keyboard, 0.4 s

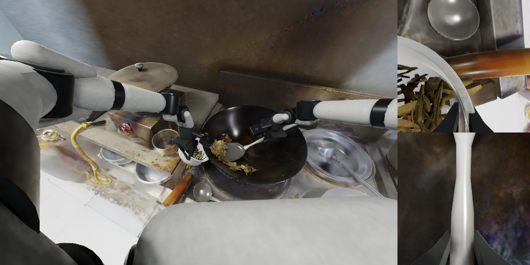R 290 535 453, -13 98 11, -28 -14 95, 15. L -54 502 337, 3 91 -41, -53 -33 -78, 7. Base. Camera 678, -2 73 68, 100 3 0

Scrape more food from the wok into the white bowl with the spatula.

R> x15 L> x7
